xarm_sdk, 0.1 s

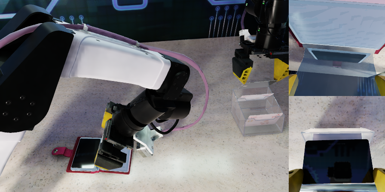R 343 -318 117, -21 0 -98, 2 -100 -1, 84. L 230 86 56, 14 65 -75, -99 11 -9, 92. Camera -125 -4 495, 75 -3 -66, -7 -100 -4
right.set_servo_cartesian([342.7, -317.6, 117.3, -179.6, 11.9, 1.2])
right.set_gripper_position(747)
left.set_servo_cartesian([229.9, 85.7, 55.6, -173.3, 41.0, -91.9])
left.set_gripper_position(821)

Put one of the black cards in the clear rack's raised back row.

right.set_servo_cartesian([343.7, -319.4, 107.9, -179.6, 13.6, 1.2])
right.set_gripper_position(695)
left.set_gripper_position(850)
